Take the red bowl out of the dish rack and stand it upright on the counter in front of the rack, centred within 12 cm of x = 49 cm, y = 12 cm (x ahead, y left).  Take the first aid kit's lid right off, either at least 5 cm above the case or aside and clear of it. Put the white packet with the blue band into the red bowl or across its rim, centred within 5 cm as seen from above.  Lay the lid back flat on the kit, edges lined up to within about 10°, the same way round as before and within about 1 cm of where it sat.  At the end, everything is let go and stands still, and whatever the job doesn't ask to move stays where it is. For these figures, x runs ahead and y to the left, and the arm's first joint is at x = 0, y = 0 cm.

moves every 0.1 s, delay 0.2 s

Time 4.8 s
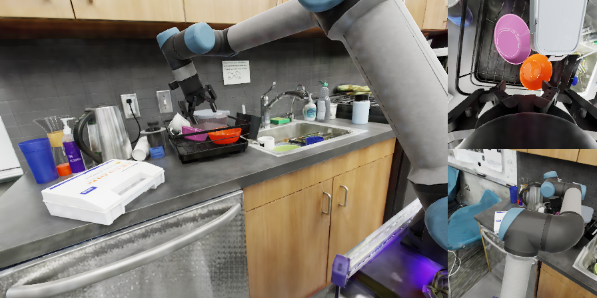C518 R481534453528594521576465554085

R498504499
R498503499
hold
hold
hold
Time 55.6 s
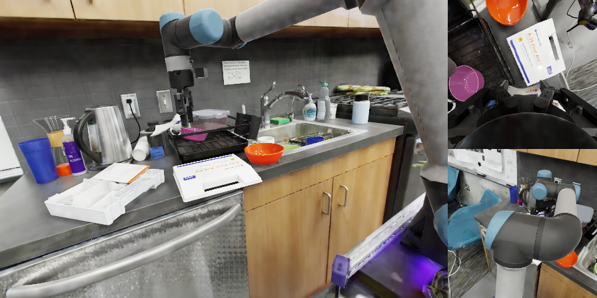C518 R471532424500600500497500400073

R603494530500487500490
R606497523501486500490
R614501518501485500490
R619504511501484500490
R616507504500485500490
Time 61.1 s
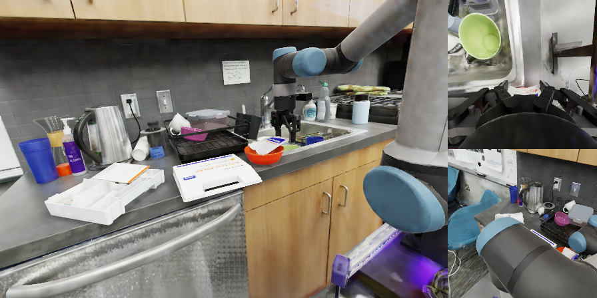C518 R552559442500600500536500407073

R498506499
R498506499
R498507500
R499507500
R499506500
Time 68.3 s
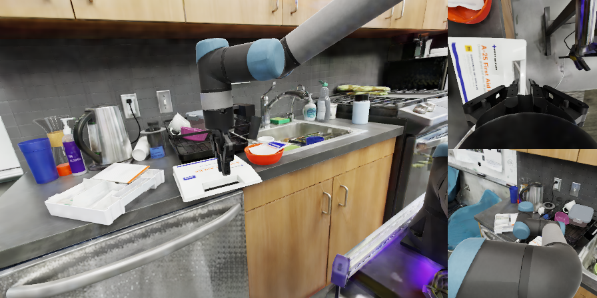C518 R495558383500600500537500407024

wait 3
R500505500
R500509500
R500513500
R501516500
R501517500
R502517499
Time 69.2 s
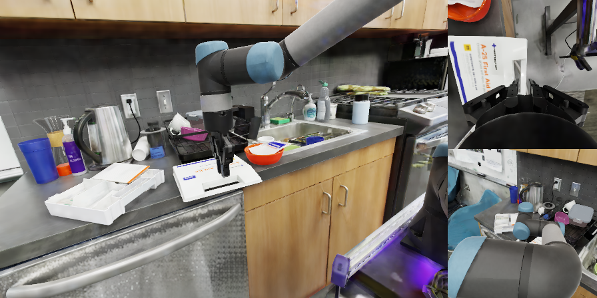C518 R495560383500600500537500407024

R502516499
R502514499
R502513499
R502512499
R502511499
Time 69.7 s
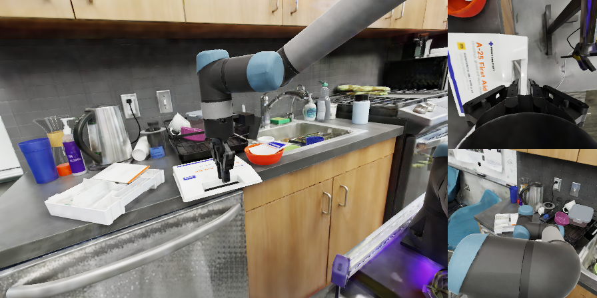C518 R495564383500600500537500407024

R502511499
R502510499
R502509499
R502508499
R502508499
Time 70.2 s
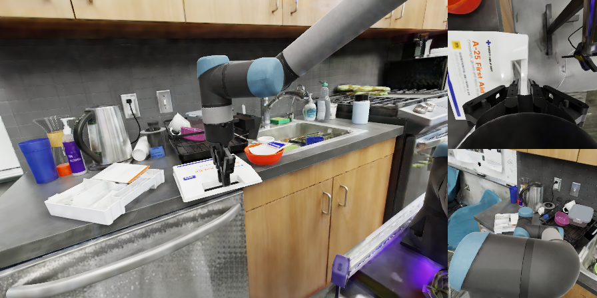C518 R495566383500600500537500407024

R502507499
R502507499
R502507499
R502507499
R502507499
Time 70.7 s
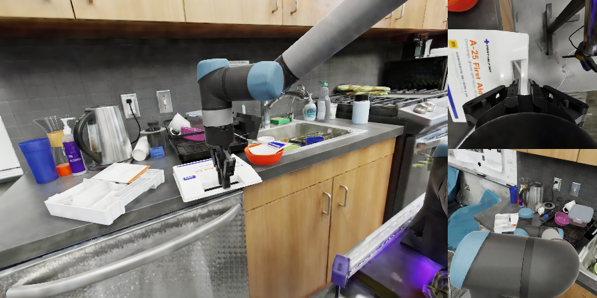C518 R495568383500600500537500407024

R502506499
R502506499
R502506499
R502506499
R502506499
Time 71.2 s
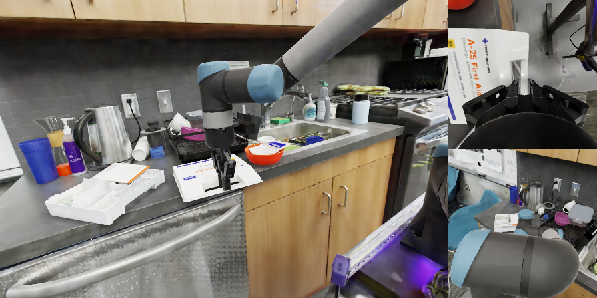C518 R495569383500600500537500407024

R502505499
R502504499
R502503499
R502503499
R502503499
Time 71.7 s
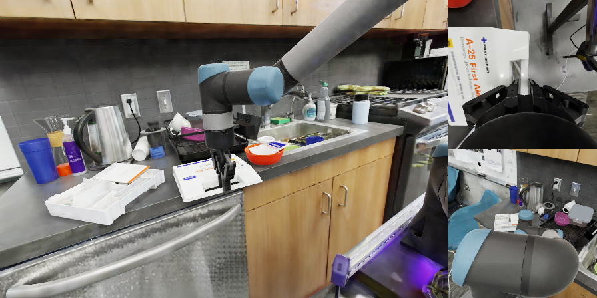C518 R495570383500600500537500407024

R502502499500501500476
R501501500500501500476
R501500500500501500476
hold
R500499501500500500482
R500499501500500500482
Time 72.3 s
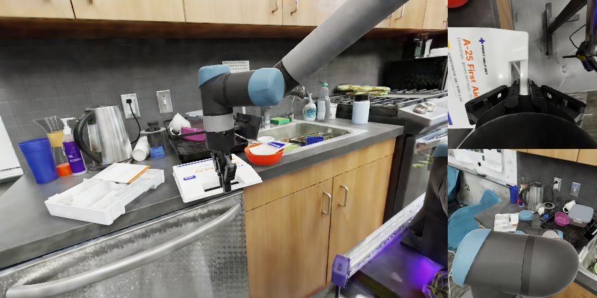C518 R495571383500600500536500407018

R500499501500500500482
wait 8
R500493500
R500487500
R499481500
R498476500
R498474501
R498472501
R497471500
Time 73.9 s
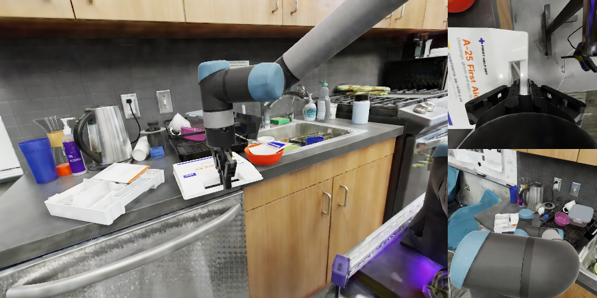C518 R496568383501600499536499407018

R497472500
R496472499
R494472497
R492473495501498501490
R491473494
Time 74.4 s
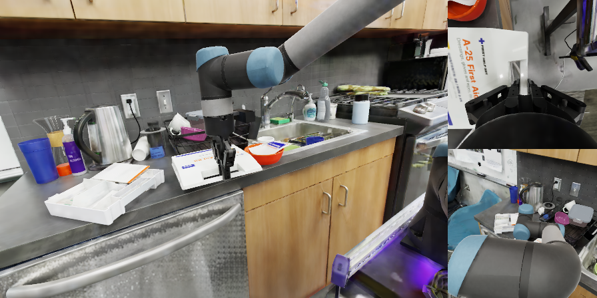C518 R496561383501600499536499407018

R490473493
R488475491501497501490
R486478488501497501490
R485480486501496501490
R487485488501496501490
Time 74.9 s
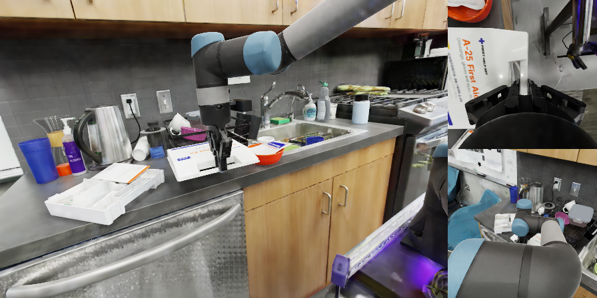C518 R494555381501600499537499407018

R486489488501495501490
R484493487501494501490
R482495486501493501490
R480497485501493501490
R479498484500492500490
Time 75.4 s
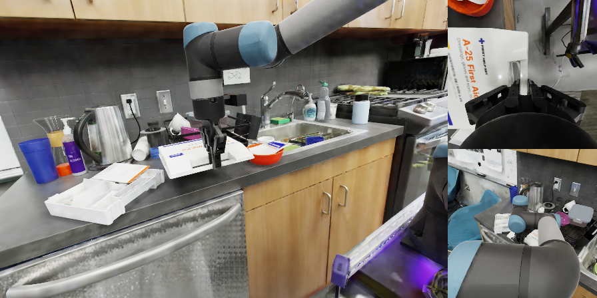C518 R490551378500600500541500409018

R479498483500492500490
R478498483500492500490
R479498484501492500490
R478499485501491501490
R478499487501490501490
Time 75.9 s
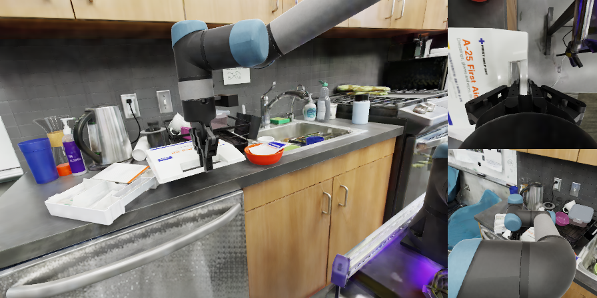C518 R485551373500600500547500412018

R476499488501490501490
R475499488500489501490
R475498489500489501490
R474498489500489501490
R479498491500491500490
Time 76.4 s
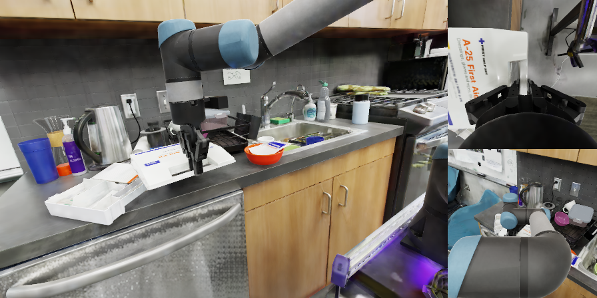C518 R479551369500600500555500417018

R479499493501490500490
R478499495501490500490
R476499497501489501490
R474499498501488501490
R473499498500487501490
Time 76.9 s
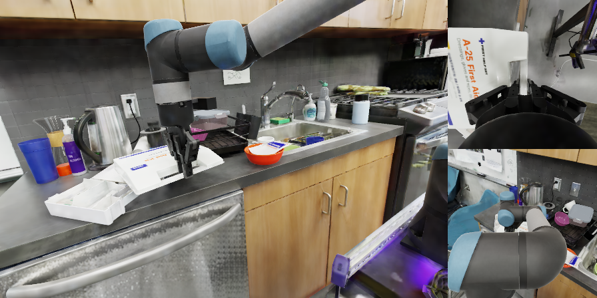C518 R472551367500600501563500422018

R474499498500488501490
R474499500500488501490
R474499502500488500490
R474499504501488500490
R474499505501488500490
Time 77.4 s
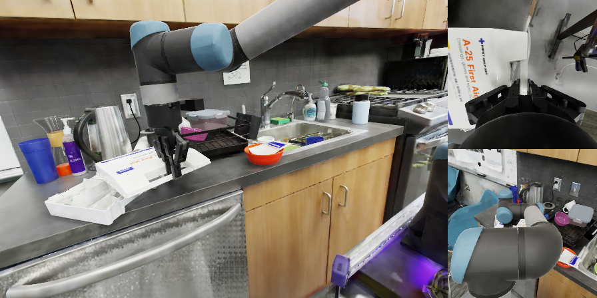C518 R465551367499600501572501430018

R474499505501488501490
R475499505500489501490
R476499506500489501490
R476499507500489501490
R476499508500489500490
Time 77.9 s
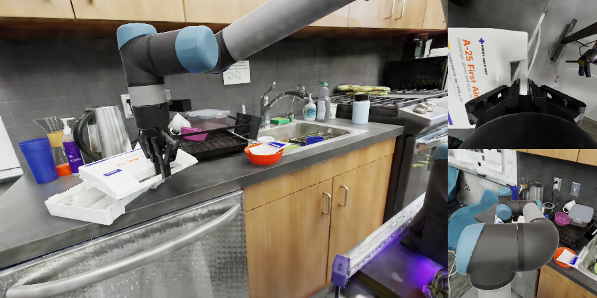C518 R458551369499600501579501439018

R475499509500489500490
R475499510500489500490
R475499511501489501490
R479499510501491501490
R479499510501491501490
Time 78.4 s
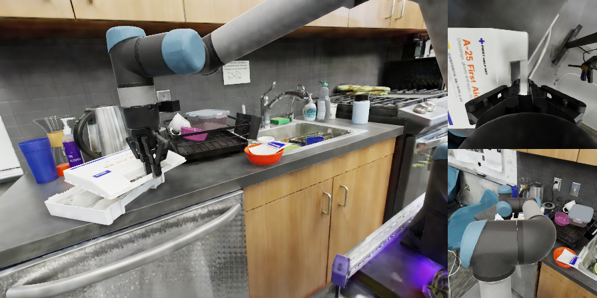C518 R452551372499600501586501448018

R479500511500491501490
R478501512500491501490
R478501513500490500490
R478501513500490500490
R479501512500491500490
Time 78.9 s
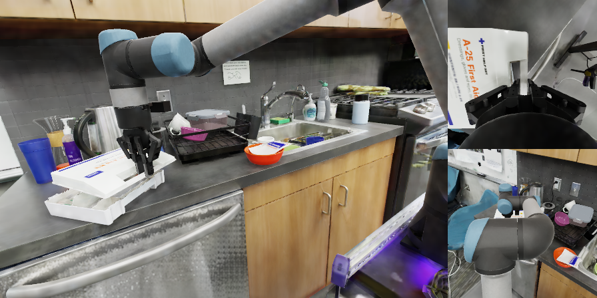C518 R446551375498600501590502457018

R482504510500492501490
R484507509500494501490
R487509507500495501490
R488510506500496501490
R489510506500496500490
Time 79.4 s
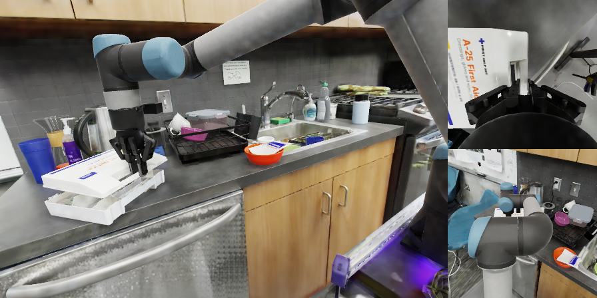C518 R441552378498600501593502464018

R492507504500497500490
R494507503
R495507502
R496507501
R497508501
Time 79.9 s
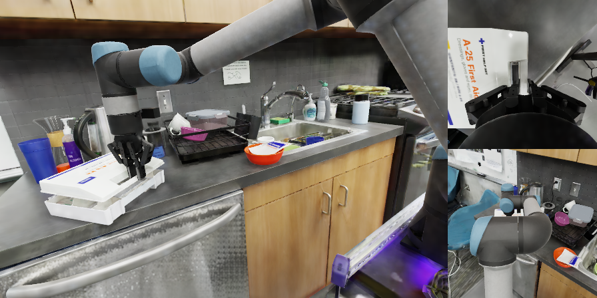C518 R438555379498600500595502468018

R497508501
R498508501
R499508501
R499507500
R499507500
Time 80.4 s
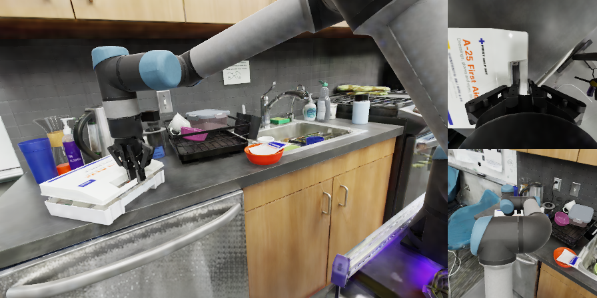C518 R438557379498600500595502468018

R499506500
R499506500
R499506500
R499506500
R499506500
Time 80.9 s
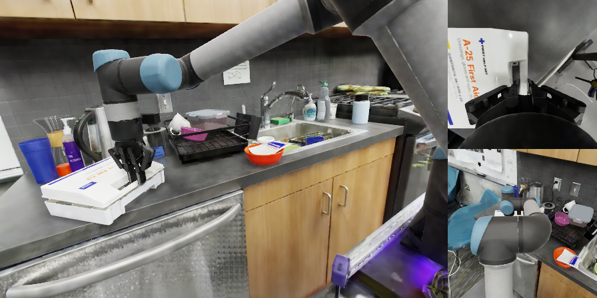C518 R438559379498600500595502468018

R499506500
R499505500
R499505500
R499505500
R499505500
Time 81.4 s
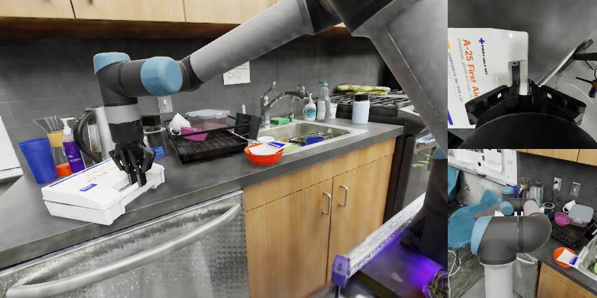C518 R438560379498600500595502468018

R499505500
R499504500
R499503500
R499502500
hold
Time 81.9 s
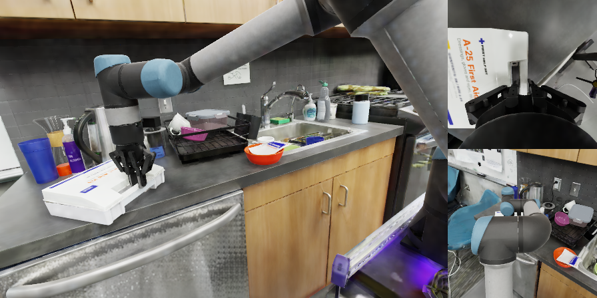C518 R438561379498600500595502468018

hold
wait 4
R501500499500500500514
R503500499500500500511
R503499499500500500511
R503499499500500500511
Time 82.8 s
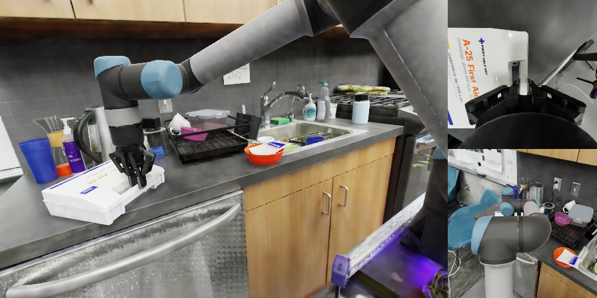C518 R438562380498600501595502468018

R502491499501500501505
R501484499
R501478499
R500474499
R500471499
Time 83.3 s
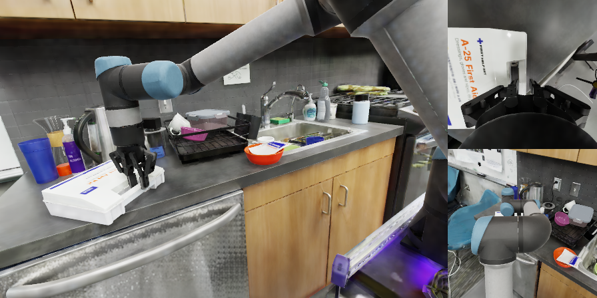C518 R438562379498600501595502468029

R499471499
R499470499500500500540
R499469499500500500540
R499469499500500501540
R500468499500500501540
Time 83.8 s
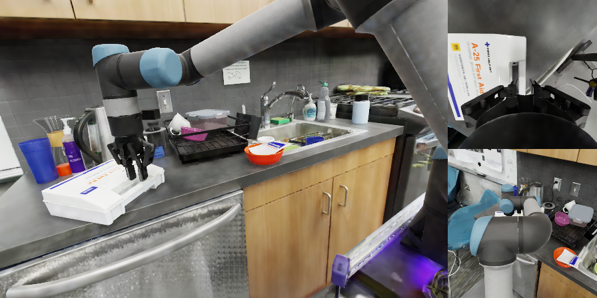C518 R438555379498600501595502468029

R500468499500500501540
R500468499500500501529
R500468499500500501517
R500472500501500501516
R499478500
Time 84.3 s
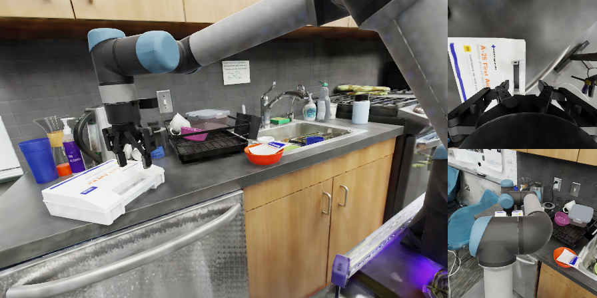C518 R438548379498600500595502468075

R499483500
R500488500
R500490499
R500492499
R500492499
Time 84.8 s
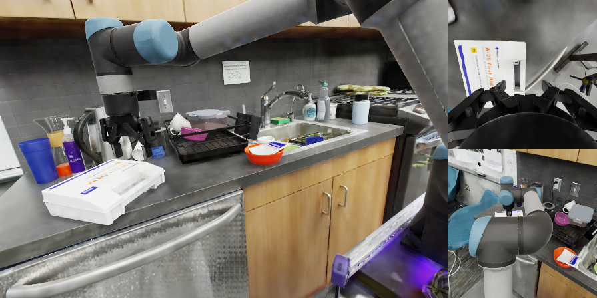C518 R438544380498600501595502468085

R500493499
R500495499
R500497499
hold
hold
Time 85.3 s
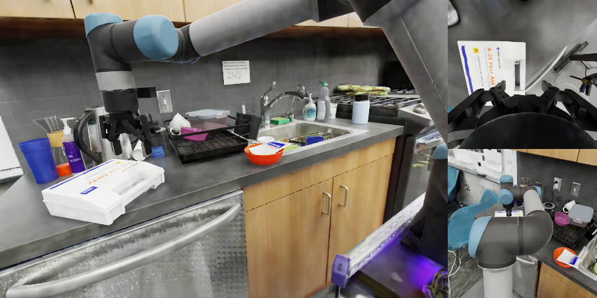C518 R438542379498600501595503468085

hold
hold
hold
hold
hold
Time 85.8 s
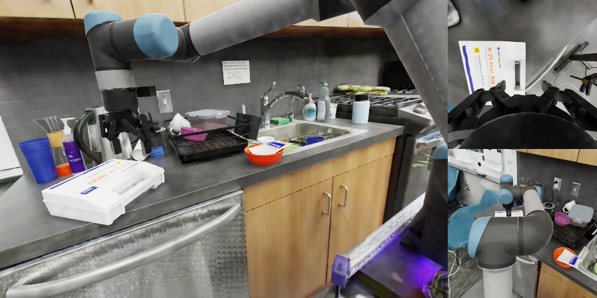C518 R438541379497600501595503468085

hold
hold
hold
hold
hold
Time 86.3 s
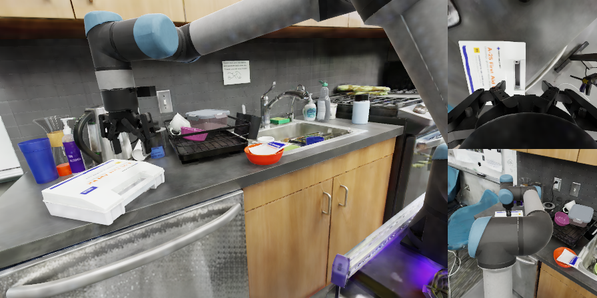C518 R438541379497600501595503468085

hold
hold
hold
hold
hold
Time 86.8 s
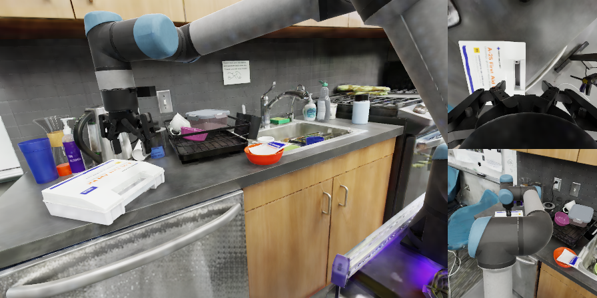C518 R438541379497600501595503468085

done
